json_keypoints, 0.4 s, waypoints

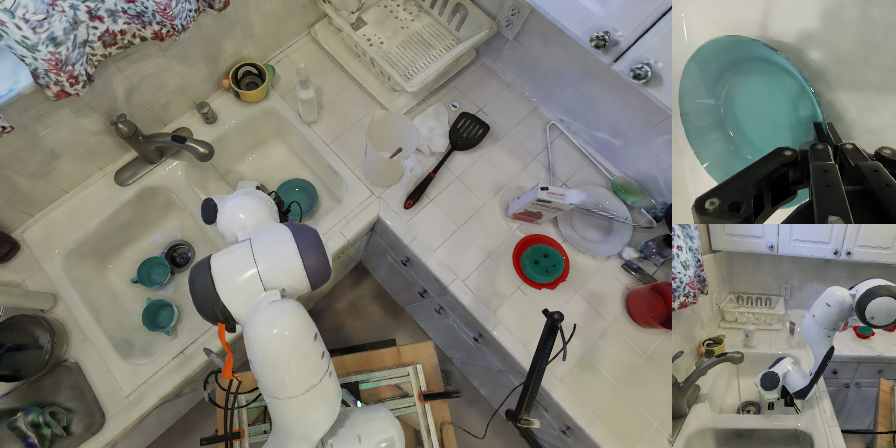R 601 80 -156, 23 -42 -88, -46 75 -47, 4. Camera 198 -41 1003, 28 -5 -96, -15 -99 0
{"arm": {"points": [573.4, 129.5, -50.1, 606.3, 70.5, -150.0, 595.1, 88.6, -161.5]}}

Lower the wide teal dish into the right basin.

{"arm": {"points": [573.3, 129.0, -53.0, 605.3, 71.9, -154.1, 596.0, 87.0, -163.6]}}
